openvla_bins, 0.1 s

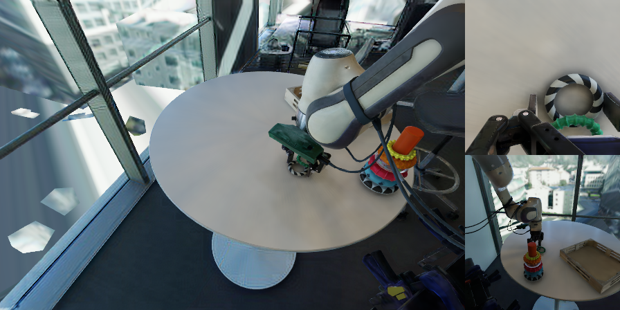R 206 39 693, 2 71 71, -66 -53 54, 71. Camera 537, 0 -69 -72

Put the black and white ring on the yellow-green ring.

128 127 128 128 128 128 207
